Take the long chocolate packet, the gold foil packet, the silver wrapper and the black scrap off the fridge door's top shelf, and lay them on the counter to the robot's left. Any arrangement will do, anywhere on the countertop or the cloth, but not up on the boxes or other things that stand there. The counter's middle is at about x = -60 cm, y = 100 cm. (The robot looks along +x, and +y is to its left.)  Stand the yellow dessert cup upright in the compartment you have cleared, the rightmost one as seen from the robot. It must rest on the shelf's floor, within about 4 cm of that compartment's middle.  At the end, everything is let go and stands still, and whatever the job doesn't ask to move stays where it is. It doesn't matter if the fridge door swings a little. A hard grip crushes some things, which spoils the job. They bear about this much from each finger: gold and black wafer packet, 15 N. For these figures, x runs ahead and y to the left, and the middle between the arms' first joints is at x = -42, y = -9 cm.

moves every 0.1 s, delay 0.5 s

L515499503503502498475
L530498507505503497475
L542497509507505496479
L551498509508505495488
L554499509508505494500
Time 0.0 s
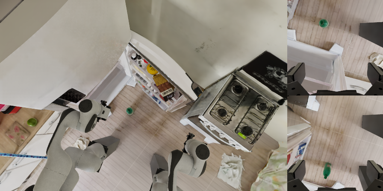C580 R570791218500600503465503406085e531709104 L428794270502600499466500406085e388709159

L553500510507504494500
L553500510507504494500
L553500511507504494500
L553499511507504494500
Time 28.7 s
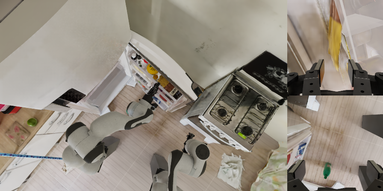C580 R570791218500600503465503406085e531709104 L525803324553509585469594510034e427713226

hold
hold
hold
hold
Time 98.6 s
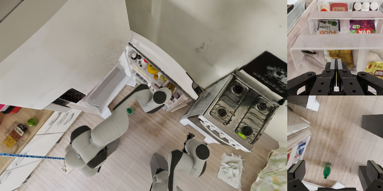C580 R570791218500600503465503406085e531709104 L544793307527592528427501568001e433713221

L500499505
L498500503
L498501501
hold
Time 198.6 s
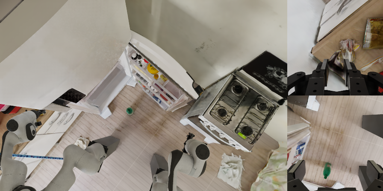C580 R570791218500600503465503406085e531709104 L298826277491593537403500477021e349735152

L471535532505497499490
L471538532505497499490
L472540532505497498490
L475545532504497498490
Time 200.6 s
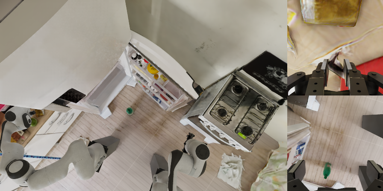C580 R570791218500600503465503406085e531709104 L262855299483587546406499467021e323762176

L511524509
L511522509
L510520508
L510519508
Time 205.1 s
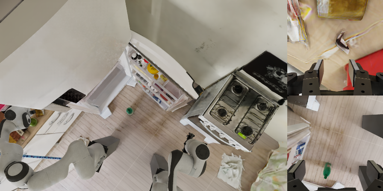C580 R570791218500600503465503406085e531709104 L266848299483588544406498467036e325757174

L500499503
L500499502
hold
hold
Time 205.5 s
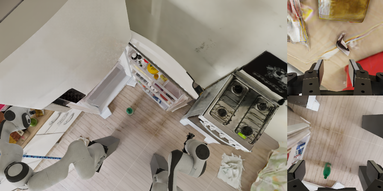C580 R570791218500600503465503406085e531709104 L266848299484588544406500466036e325757173

hold
hold
hold
hold
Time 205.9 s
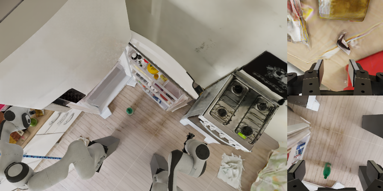C580 R570791218500600503465503406085e531709104 L267848299484588545406500467036e325757173

L511494493499501500500
L523489486497502499500
L533484478496502499500
L540483471494503499500
L543483465491503499500
L544484463490503500500
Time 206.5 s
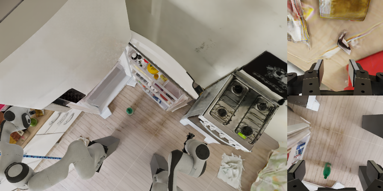C580 R570791218500600503465503406085e531709104 L267847299484587546405500467036e326757172

L544485462489503500500
L544486462489503500500
L544487462489502500500
L544488462489502500500
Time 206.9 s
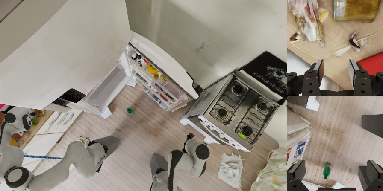C580 R570791218500600503465503406085e531709104 L276842296488587547404502471036e329754166

L544489462488502500500
L543490462488502500500
L543490462489502500500
L543490462489502500500
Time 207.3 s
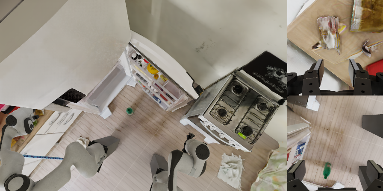C580 R570791218500600503465503406085e531709104 L287835289490589544403502474036e336747158

L543491463489502499500
L543492463489503499500
L543492464490503499500
L542492465490502499500
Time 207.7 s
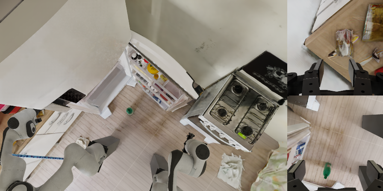C580 R570791218500600503465503406085e531709104 L299829281492591540403501477036e344740152

L543492466491502499500
L544491467491502499500
L544491468492502498500
L544490468493502498500
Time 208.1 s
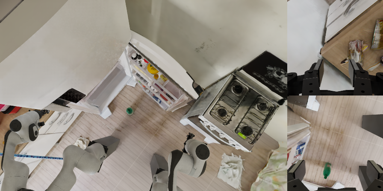C580 R570791218500600503465503406085e531709104 L311822274494594534402501480036e354735145

L544489469493502497500
L545488469493502497500
L545487470494502497486
L545487470494502498486
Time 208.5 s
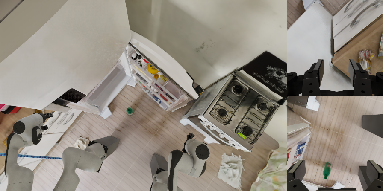C580 R570791218500600503465503406085e531709104 L322817266494596528401499483036e364734138

L545487470494502498490
L545487470494502498500
L544486471494502498500
L543486472494502498500
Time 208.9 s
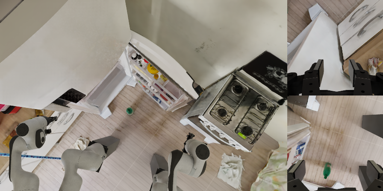C580 R570791218500600503465503406085e531709104 L334811259496597523401499486032e373737131

L549481470494501498500
L554476469494501499500e510536481
L554477474495501499500e505532485
L551480481496500500500
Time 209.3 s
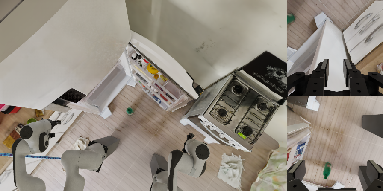C580 R570791218500600503465503406085e531709104 L345805252497598519401499489022e380743124

L548485487497499499500
L549489494498499499500
L551492500498500499500
L551493504
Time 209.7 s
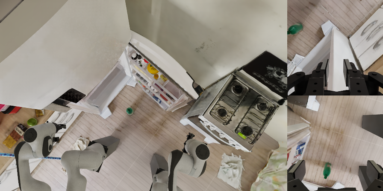C580 R570791218500600503465503406085e531709104 L360796245498599515400499493022e385750119

L551496507498500499500
L550498510499501499500
L549499512
L549501517500501499500
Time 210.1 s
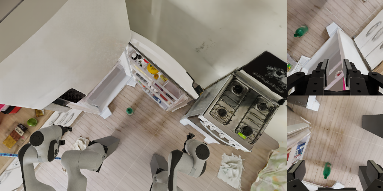C580 R570791218500600503465503406085e531709104 L373789243498599516400499495022e385754117

L549502521501501499500
L549504523500501500500
L549506524500501500500
L549507526500501500500
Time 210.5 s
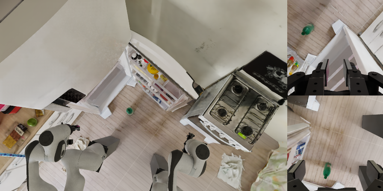C580 R570791218500600503465503406085e531709104 L387786245499598517400499498022e380753119

L548507526500501500500
L548507527500501499500
L548507527500501499500
L548506527500501499500
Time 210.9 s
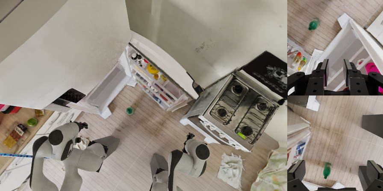C580 R570791218500600503465503406085e531709104 L400784251500598522400500503022e375749123

L548505527500502500500
L549505528500502500500
L550505528500502499500
L551506528500503499500
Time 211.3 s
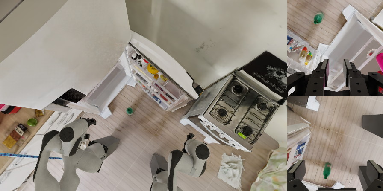C580 R570791218500600503465503406085e531709104 L413785259501596527400499507022e372739129

L551507528499503499500
L551508527499503499500
L551509527499503499500
L552509527500503499500
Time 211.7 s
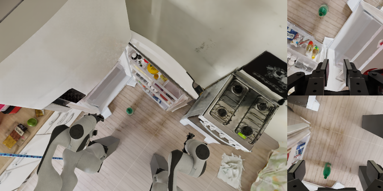C580 R570791218500600503465503406085e531709104 L425784266503595531401499513022e372729138

L552510527500503499500
L553510527500503499500
L553511527500504499500
L553512527500504499500
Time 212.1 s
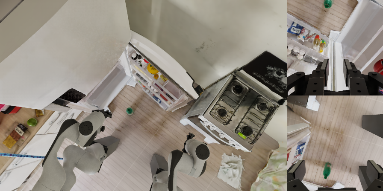C580 R570791218500600503465503406085e531709104 L438784273506594535402499519022e374720148

L553513527500504498500
L552513528500504498500
L552513528500504499500
L552514528500505499500
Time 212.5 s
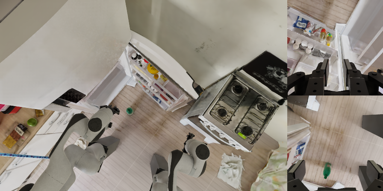C580 R570791218500600503465503406085e531709104 L451784280509592538403498526022e380712158

L553514528500505499500
L552515528501506499500
L552515529501506500500
L551516530501507500500
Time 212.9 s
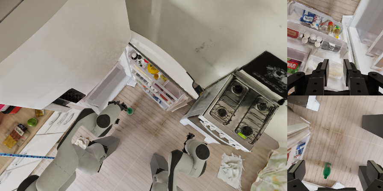C580 R570791218500600503465503406085e531709104 L464784287513590541405499533022e386706169

L551516530502507500500
L551517530502507500500
L552517530502508500500
L552518529502508500500
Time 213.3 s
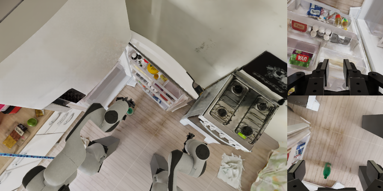C580 R570791218500600503465503406085e531709104 L477785294518589542408501539022e393702180

L552518530502508500500
L552519530502508500500
L552519530502508500500
L553519530502508499500
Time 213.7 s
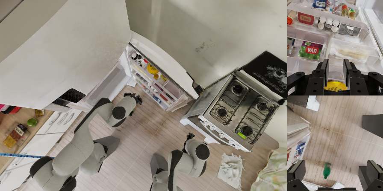C580 R570791218500600503465503406085e531709104 L490785301523587544411500546022e401701190

L553520530502508499500
L553520529502508499500
L551521528501508499500
L546521525501507499500
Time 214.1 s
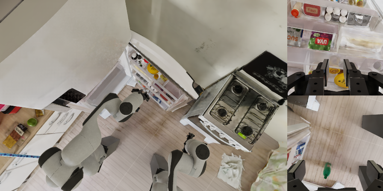C580 R570791218500600503465503406085e531709104 L503786308528585545415500553022e409702200

L541520522500506499500
L535520518500505499500
L530519515499504499500
L526519512499503499500
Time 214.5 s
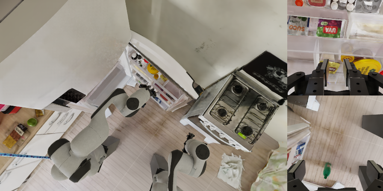C580 R570791218500600503465503406085e531709104 L516786315534583545420499561022e416704209

L520518509
L518518508
L516518508
L517519507498501499500
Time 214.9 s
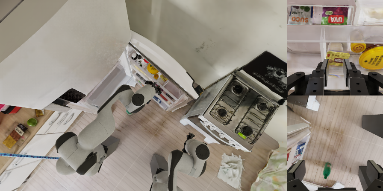C580 R570791218500600503465503406085e531709104 L525787319537581545424498566022e421707215

L517519507
L517520507498502500500
L514520506
L512519505
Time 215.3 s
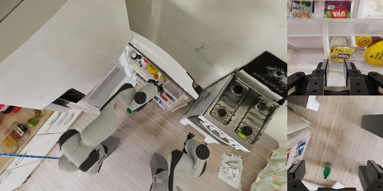C580 R570791218500600503465503406085e531709104 L528787321539581545426498567022e423708218

L509519504
L508519503
L507519503
L507519502
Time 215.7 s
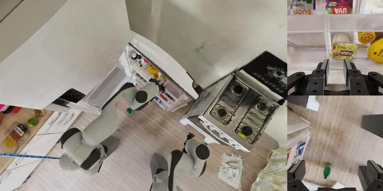C580 R570791218500600503465503406085e531709104 L531787322540580544427498568022e425709219

L506517502
L505512502
L504505501
L502499501
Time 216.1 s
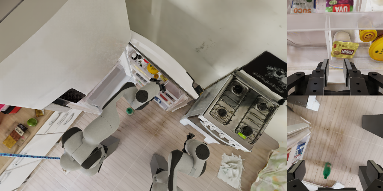C580 R570791218500600503465503406085e531709104 L531788323540580544427498569022e426710220

L500496500
L498496500
L497498499
L496500499
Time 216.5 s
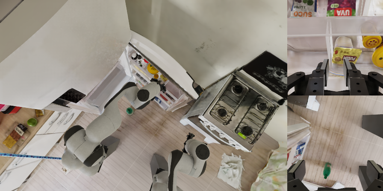C580 R570791218500600503465503406085e531709104 L533793323540582542427500569022e427711222

L497500499
L497500498
L498500498
L498500497
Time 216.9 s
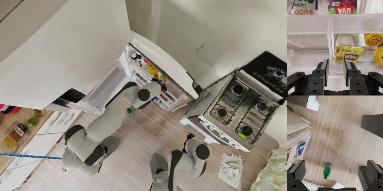C580 R570791218500600503465503406085e531709104 L534792324540581543427500569022e428712223

L498500498
L502506506502499498500
L506511514504499496500
L510518521506499494500
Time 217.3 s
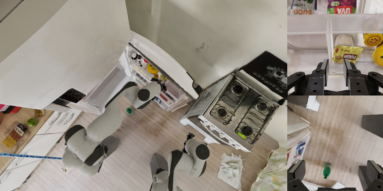C580 R570791218500600503465503406085e531709104 L534792324540581543427500569022e428712223

L514524526507499494500
L516528528507500494500
L519528530507500494500
L521525532507500493500
L523522534507499493500
L520517526506499495500
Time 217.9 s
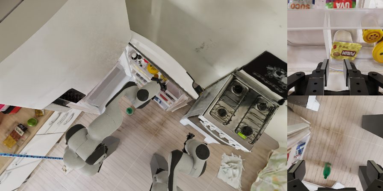C580 R570791218500600503465503406085e531709104 L535794328543577547427500568022e430714225

L517512518504500497500
L513507511
L510504508
L508504507
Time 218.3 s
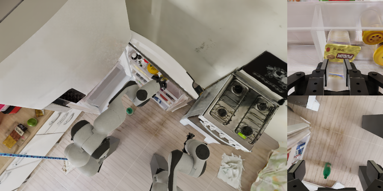C580 R570791218500600503465503406085e531709104 L537801335548571551427500568022e434718230

L507507507
L507510506
L507511506
L507510506
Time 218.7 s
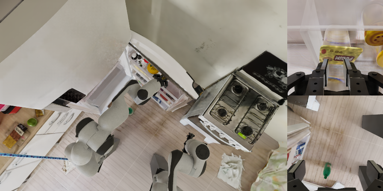C580 R570791218500600503465503406085e531709104 L539804338549569553427500568022e437722233

L506507506
L505505506
L505505506
L501505507
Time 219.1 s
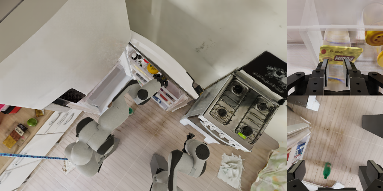C580 R570791218500600503465503406085e531709104 L540805338549569553427500568022e438722233

L498505508
L494505509
L491505510
L493505508
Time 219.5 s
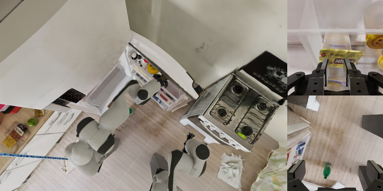C580 R570791218500600503465503406085e531709104 L540806338549569553427500568022e438723234

L496505505
L499506501
L501506499
L501502499
L501498499
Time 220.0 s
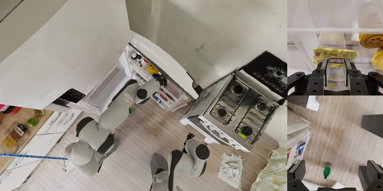C580 R570791218500600503465503406085e531709104 L537805340548569554426499567022e437723234

L499494500
L499491500
L497487498500499500540
L496485497499498501540
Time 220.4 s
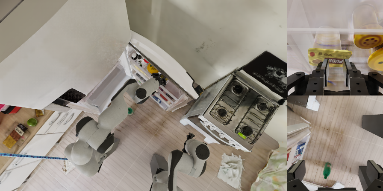C580 R570791218500600503465503406085e531709104 L537806340549569554426499567022e437723234

L493484495499496502540
L491485493498495502536
L491490492497495503528
L492495492497496503519
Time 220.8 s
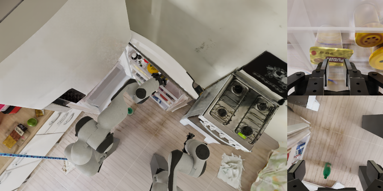C580 R570791218500600503465503406085e531709104 L537804340549568554426500568025e436722234

L493500494497497503511
L493502496498498503500
L494503496498498503500
L494503496498499502500
